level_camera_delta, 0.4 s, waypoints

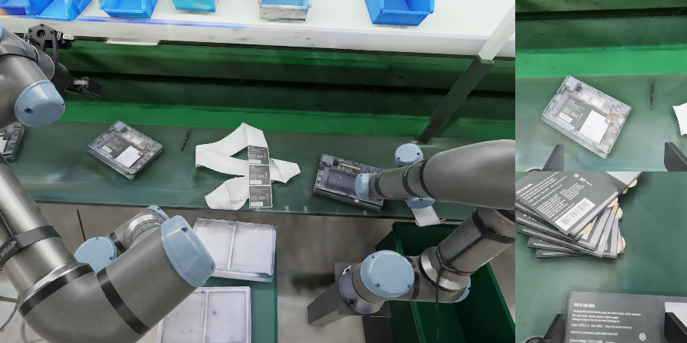R 660 963 527, 56 83 1, 19 -12 -97, 87. L -454 551 589, 0 87 49, 100 2 -5, 87. Camera 975, 2 84 54, 100 -3 0

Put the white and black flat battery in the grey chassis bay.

R502473491500501500499
